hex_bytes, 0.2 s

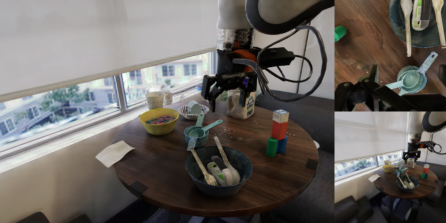R 151 231 534, -3 99 11, -97 0 -23, 88. Camera 423, -3 39 92, 100 9 0

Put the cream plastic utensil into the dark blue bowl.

done
